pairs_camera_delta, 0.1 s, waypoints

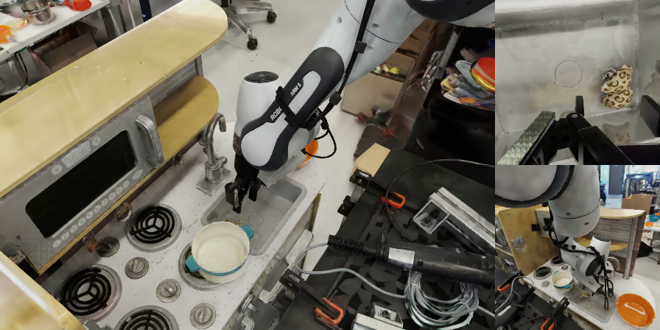R -6 96 962, -10 79 61, -63 43 -65, 59. Camera 867, 0 -67 -74

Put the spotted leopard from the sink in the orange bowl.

position x=-18 y=+13 z=+11 rotation rx=-5.1 ry=+1.7 rz=+6.3
